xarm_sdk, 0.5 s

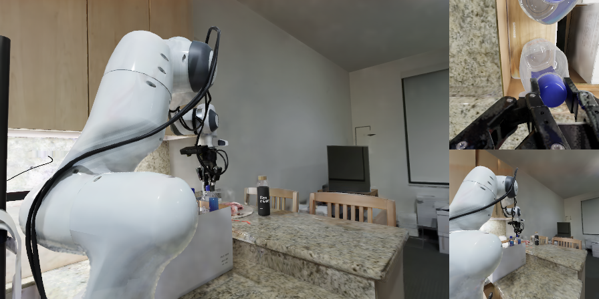R 536 387 337, 0 0 -100, -2 100 0, 30. Camera -119 -338 465, 72 69 3, 69 -72 -4
arm.set_servo_cartesian([535.6, 387.2, 337.4, -179.8, 0.2, -178.8])
arm.set_gripper_position(293)

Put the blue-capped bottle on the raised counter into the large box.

arm.set_servo_cartesian([536.3, 388.1, 337.4, -179.9, 0.2, -178.8])
arm.set_gripper_position(670)
